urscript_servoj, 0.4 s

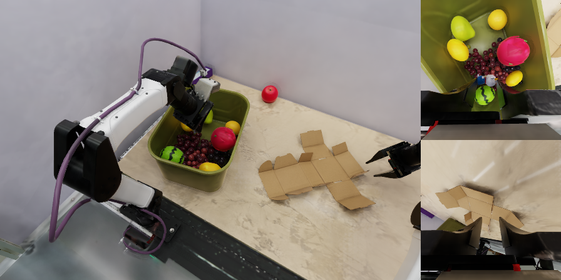R joints -4 144 138 -74 -17 36, 501 -271 85, 18 29 -94, -59 -73 -34, 44. L joints 5 71 64 -51 9 13, 285 309 183, 52 -12 -85, -20 -98 1, 43. Camera -133 13 741, 55 31 -78, 50 -87 1
servoj([-0.0708, 2.5207, 2.4134, -1.2876, -0.3042, 0.6250]) # right
rq_move(123) # right
servoj([0.0793, 1.2459, 1.1206, -0.8965, 0.1530, 0.2283]) # left
rq_move(128) # left

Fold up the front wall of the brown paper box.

servoj([-0.0791, 2.5445, 2.3163, -1.1569, -0.3738, 0.5866]) # right
rq_move(138) # right
servoj([0.1078, 1.2318, 0.8897, -0.6328, 0.1716, 0.2647]) # left
rq_move(140) # left
